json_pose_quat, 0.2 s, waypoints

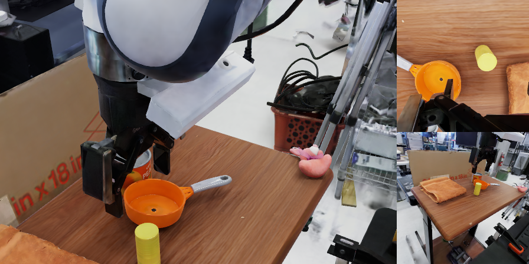R 563 63 114, 3 -1 -100, -2 100 -1, 88. Camera 251 411 491, 47 -71 -53, -84 -55 0
{"arm": {"position": [0.563, 0.063, 0.114], "rotation": [0.015, -0.012, 1.000, -0.005], "gripper": 0.088}}

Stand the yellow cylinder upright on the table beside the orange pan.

{"arm": {"position": [0.554, 0.066, 0.117], "rotation": [0.000, -0.013, 1.000, 0.002]}}
